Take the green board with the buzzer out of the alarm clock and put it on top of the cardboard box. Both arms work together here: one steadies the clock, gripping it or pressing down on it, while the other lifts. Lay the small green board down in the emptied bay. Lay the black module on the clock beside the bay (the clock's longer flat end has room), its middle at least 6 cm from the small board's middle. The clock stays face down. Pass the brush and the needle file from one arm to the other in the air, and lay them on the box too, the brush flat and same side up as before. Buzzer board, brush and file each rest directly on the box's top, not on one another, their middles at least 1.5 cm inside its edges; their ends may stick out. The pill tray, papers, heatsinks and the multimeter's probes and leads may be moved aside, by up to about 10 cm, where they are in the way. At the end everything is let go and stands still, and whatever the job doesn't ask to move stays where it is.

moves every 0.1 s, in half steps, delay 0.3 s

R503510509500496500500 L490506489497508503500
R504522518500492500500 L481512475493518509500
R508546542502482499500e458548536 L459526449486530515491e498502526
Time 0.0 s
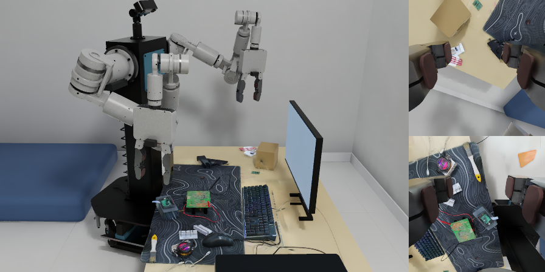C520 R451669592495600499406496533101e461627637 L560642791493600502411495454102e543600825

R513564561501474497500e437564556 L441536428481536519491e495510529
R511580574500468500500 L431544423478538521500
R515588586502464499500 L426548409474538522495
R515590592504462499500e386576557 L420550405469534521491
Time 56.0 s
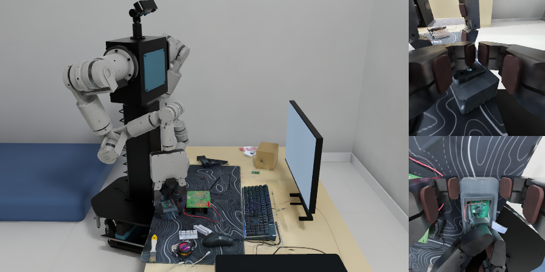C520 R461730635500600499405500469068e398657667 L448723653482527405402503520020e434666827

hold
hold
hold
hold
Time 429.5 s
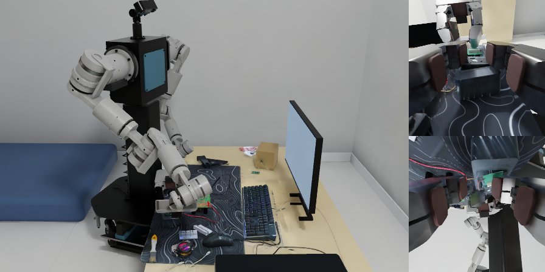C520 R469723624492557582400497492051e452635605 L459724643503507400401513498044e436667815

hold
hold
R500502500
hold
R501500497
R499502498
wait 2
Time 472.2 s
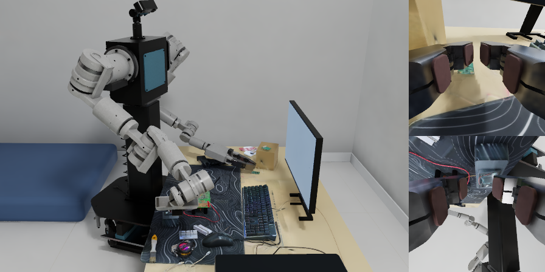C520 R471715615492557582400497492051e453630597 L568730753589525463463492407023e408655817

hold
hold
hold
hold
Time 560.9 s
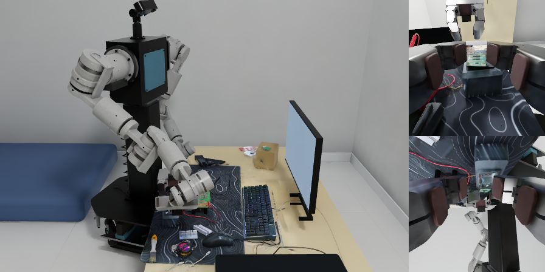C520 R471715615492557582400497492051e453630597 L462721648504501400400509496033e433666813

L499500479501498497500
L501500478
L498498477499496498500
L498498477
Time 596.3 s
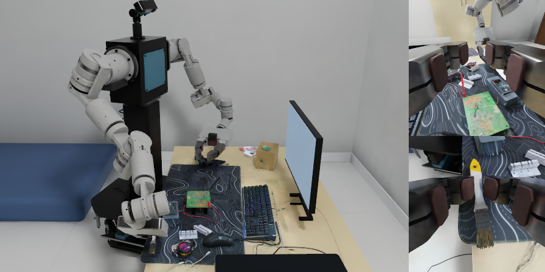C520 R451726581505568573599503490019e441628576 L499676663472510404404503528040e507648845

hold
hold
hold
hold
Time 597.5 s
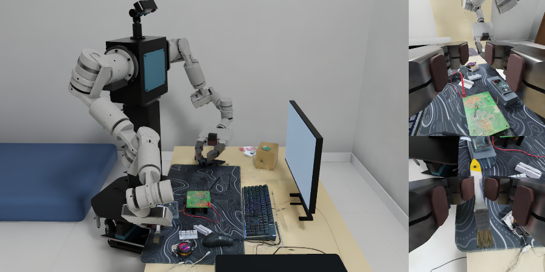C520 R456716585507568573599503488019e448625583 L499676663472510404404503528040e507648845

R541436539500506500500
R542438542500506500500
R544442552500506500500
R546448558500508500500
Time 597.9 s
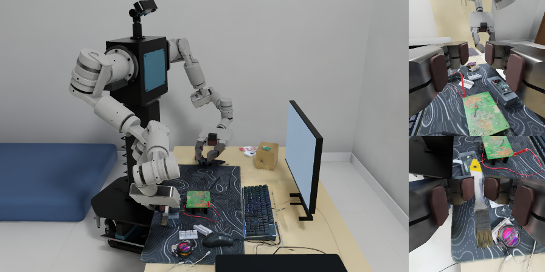C520 R464701593510568573598503483019e457622593 L499676663472510404404503528040e507648845

R544456565500510500500e521496567
R543464568502510499500e516502569
R540470571500510500500
R541470575499510498500
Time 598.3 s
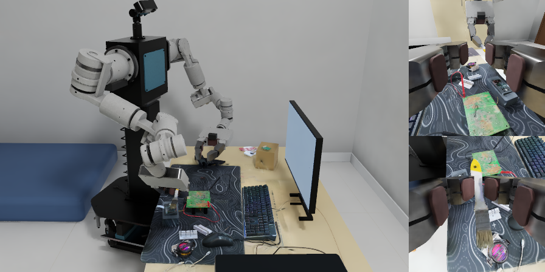C520 R474689604514568572597504477019e463617604 L499676663472510404404503528040e507648845

R541470575501510497500
R541470575502510499500
R541470575502510499500e502496578
R540472573500510500500e495500578
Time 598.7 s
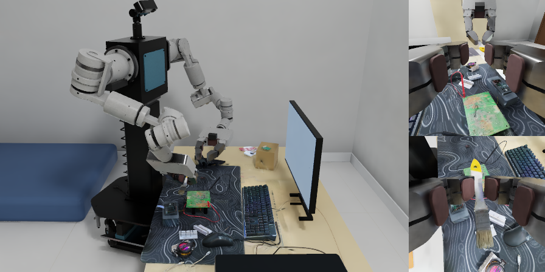C520 R482683619520568571595503469019e467616620 L499676663472510404404503528040e507648845

R527482552500506500500
R517486536
R508494516
R502498506e494512506
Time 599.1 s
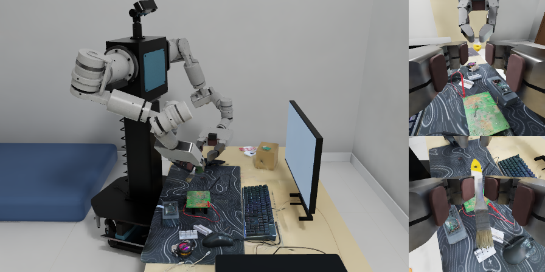C520 R490677633525567570593504463019e468614634 L499676663472510404404503528041e507648845

Re494514502
hold
hold
hold
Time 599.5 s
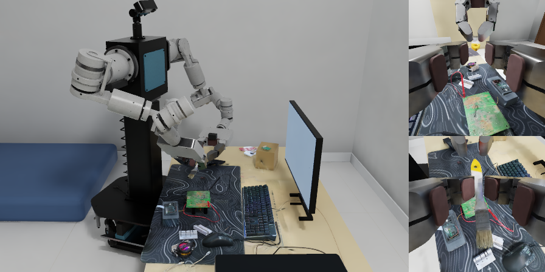C520 R492675637526567570593503462019e467613638 L499676663472510404404503528040e507648845

hold
hold
hold
hold
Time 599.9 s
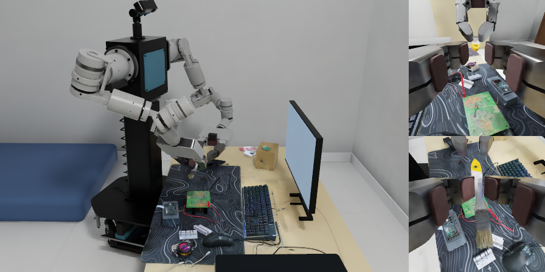C520 R492675637526567570593503462019e467614638 L499676663472510404404503528040e507648845

hold
hold
hold
hold
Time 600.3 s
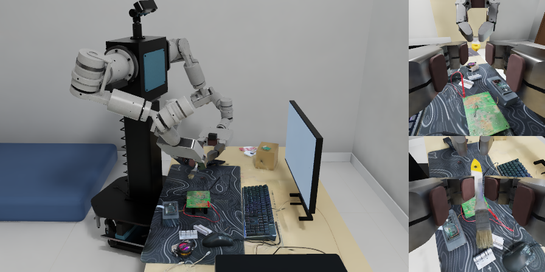C520 R492675637526567570593504462019e467614638 L499676663472510404404503528040e507648845

hold
hold
hold
hold
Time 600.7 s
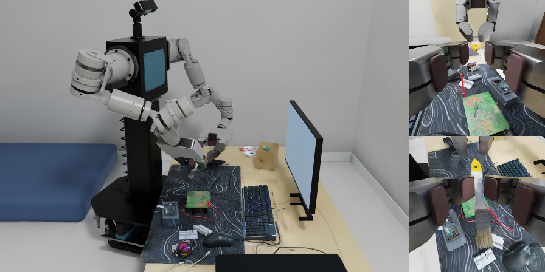C520 R492675637526567570592504462019e467614638 L499676663472510404404503528040e507648845

hold
hold
hold
hold
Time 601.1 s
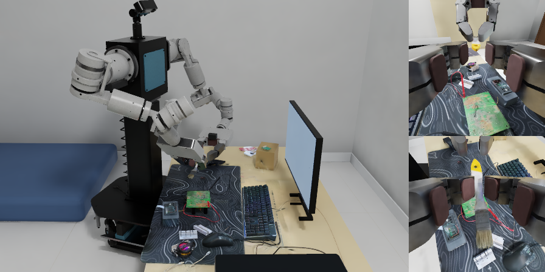C520 R492675637526567570592504462019e467614638 L499676663472510404404503528041e507648845

hold
hold
hold
hold
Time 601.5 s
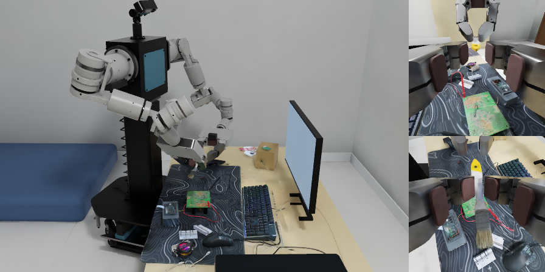C520 R492675637526567570592504462019e467614638 L499676663472510404404503528040e507648845

hold
hold
hold
hold
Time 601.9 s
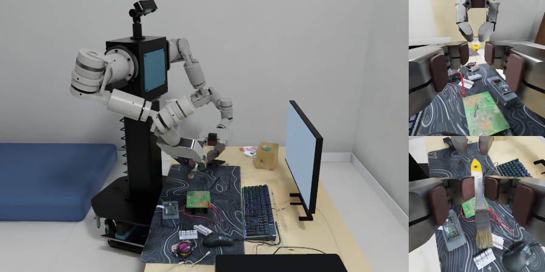C520 R492675637526567570592504462019e467614638 L499676663472510404404503528040e507648845

hold
hold
hold
hold
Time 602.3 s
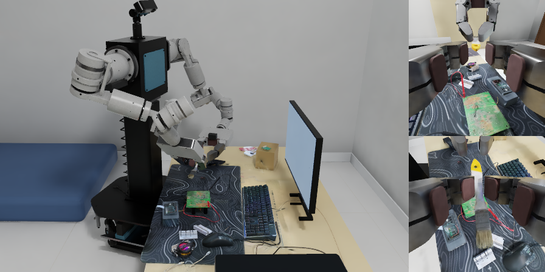C520 R492675637526567570592504462019e467614638 L499676663472510404404503528041e507648845

hold
hold
hold
hold
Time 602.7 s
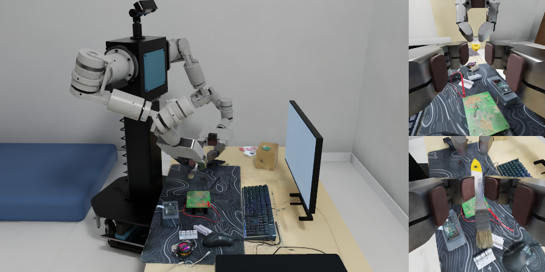C520 R492675637526567570592504462019e467614638 L499676663472510404404503528040e507648845

hold
hold
hold
hold
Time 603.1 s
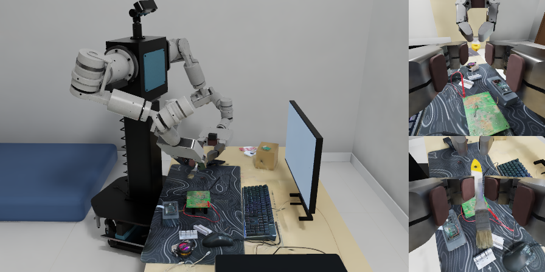C520 R492675637526567570592504462019e467614638 L499676663472510404404503528041e507648845

hold
hold
hold
hold
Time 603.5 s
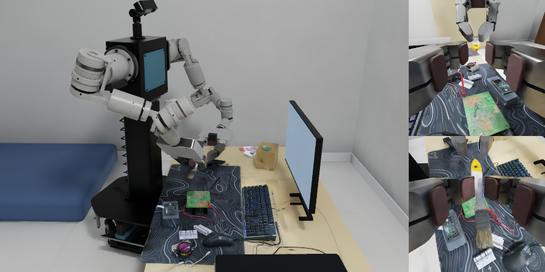C520 R492675637526567570592504462019e467614638 L499676663472510404404503528040e507648845

hold
hold
hold
hold
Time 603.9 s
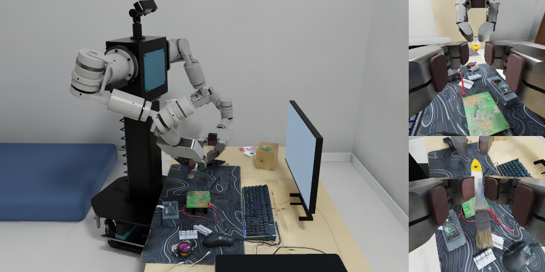C520 R492675637526567570592504462019e467614638 L499676663472510404404503528040e507648845

hold
hold
hold
hold
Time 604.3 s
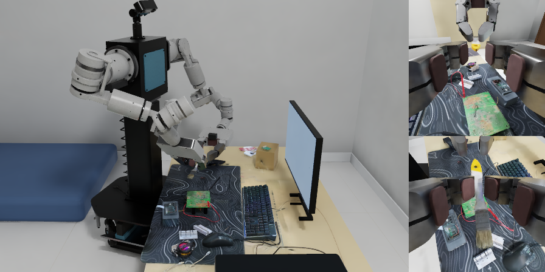C520 R492675637526567570592504462019e467614638 L499676663472510404404503528041e507648845

hold
hold
hold
hold
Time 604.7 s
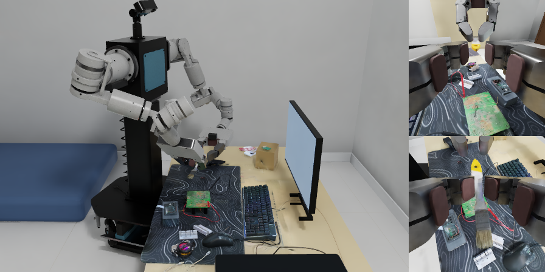C520 R492675637526567570592504462019e467614638 L499676663472510404404503528040e507648845

hold
hold
hold
hold
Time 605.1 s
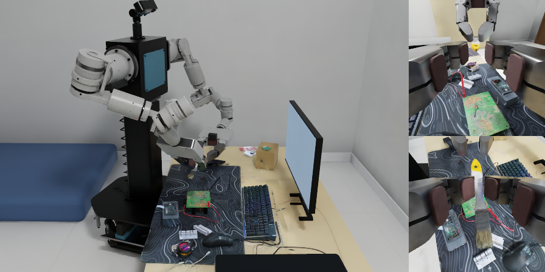C520 R492675637526567570592504462019e467614638 L499676663472510404404503528041e507648845

L498502488502502499505
L493506475504504499500
L489506463506502498500
L489506455504502499500
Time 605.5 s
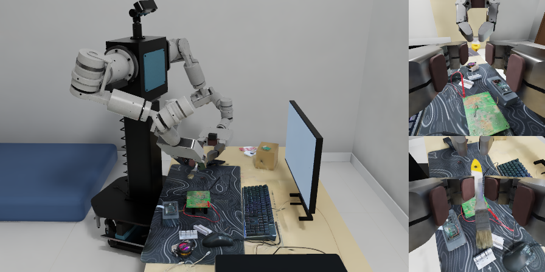C520 R492675637526567570592504462019e467614638 L498676663472510404404503528042e507648844

L485504457e494516458
L487500456e482524460
L485496457
L485498457
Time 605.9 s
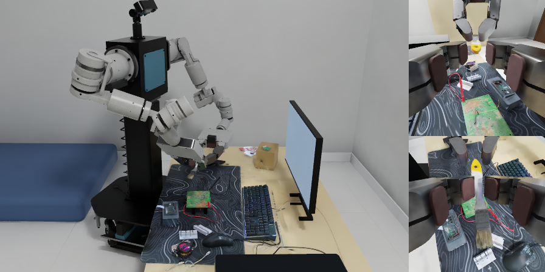C520 R492675637526567570592504462019e467614638 L496678655471513405405503530044e511647838

L487500464e482520466
L489500470e472524469
L494498483
L498498494
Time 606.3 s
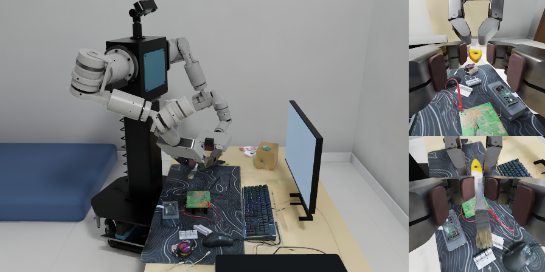C520 R492675637526567570592504462019e467614638 L494678647470513405405503530045e509650830

hold
hold
hold
hold
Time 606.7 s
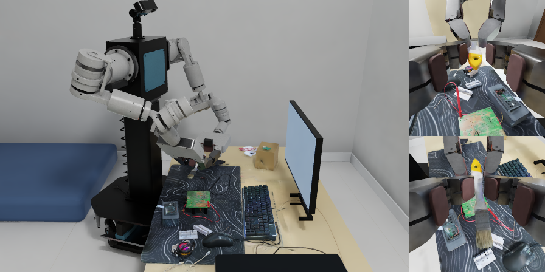C520 R492675637526567570592504462019e467614638 L493677644470513405405503530044e506653827

hold
hold
hold
hold
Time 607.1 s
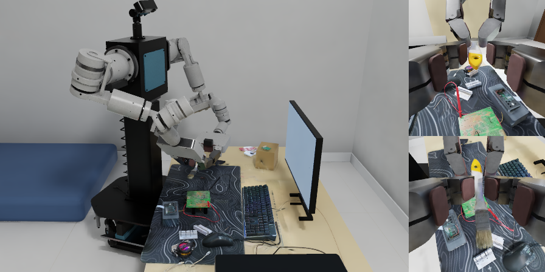C520 R492675637526567570592504462019e467614638 L493678644470513405405503530045e506653827

hold
hold
hold
hold
